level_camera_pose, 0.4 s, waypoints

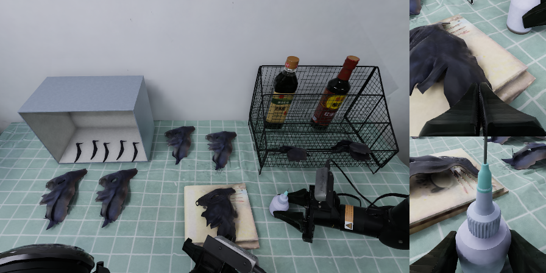R 199 526 258, -83 41 39, 42 -1 91, 43. L 56 526 172, 45 51 74, 86 -1 -52, 0. Camera 561, 1 72 69, 100 -1 0
R550632315417541539542499591043 L514631293545551574586499448000

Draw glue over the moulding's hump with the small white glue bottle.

R550632315417541539542499591037 L513632293544552573586499449000
